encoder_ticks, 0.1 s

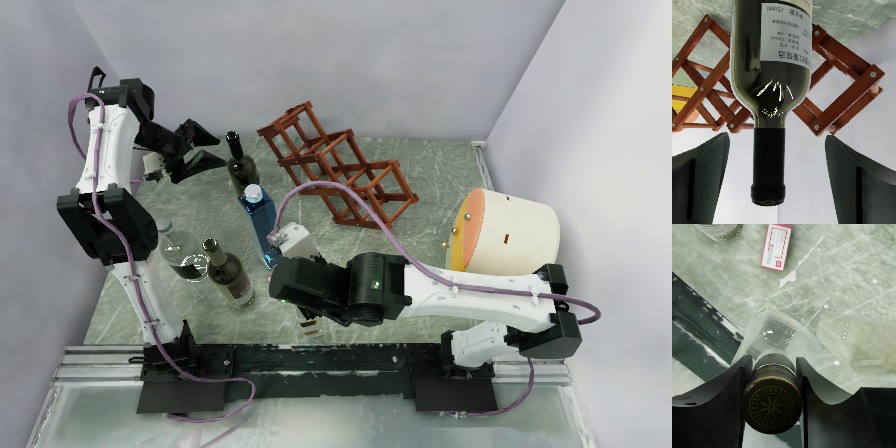R joints 83 85 85 -58 26 33, 97 26 235, 50 42 -76, 66 -75 2, 29. L joints 9 121 125 -87 34 -105, 442 259 241, 21 -54 -82, 93 37 -1, 70. Camera -126 -3 854, 52 -4 -85, -1 -100 4
2993,3012,3010,1392,2343,2420,29,2151,3421,3467,1061,2432,858,70

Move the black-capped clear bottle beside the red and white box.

2992,3015,3072,1364,2351,2420,0,2151,3421,3467,1061,2432,858,70
